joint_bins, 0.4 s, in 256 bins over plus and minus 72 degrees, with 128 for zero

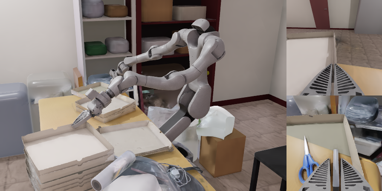R joints -70 -59 -10 -39 90 -27 -30, 397 -859 23, 23 -57 -79, -93 -38 0, 30. L joints 43 -6 3 -62 -7 46 23, 856 216 227, 82 19 -54, 19 -98 -5, 3. Camera 1007 1685 919, -33 -88 -34, -94 35 0

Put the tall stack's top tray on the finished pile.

113 120 140 109 139 124 115 65 131 128 129 112 127 141 129 0
